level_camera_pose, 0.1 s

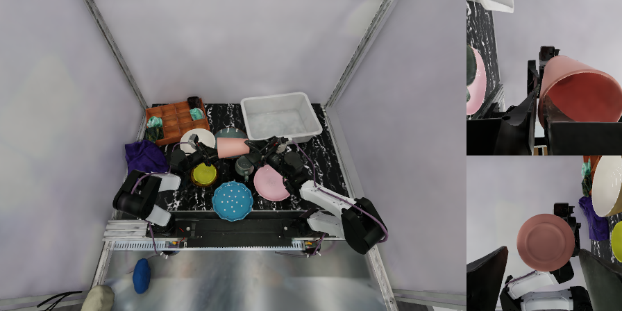R 61 707 449, -70 -1 71, -1 100 1, 84. L -51 752 462, 85 -6 52, -9 -100 2, 5. Camera 971, 0 86 51, 100 0 0
R515677362430499571499600501084 L487688366585494552491400502005

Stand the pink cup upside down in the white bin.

R510677368429502571501600498084 L487688366585494552491400502000
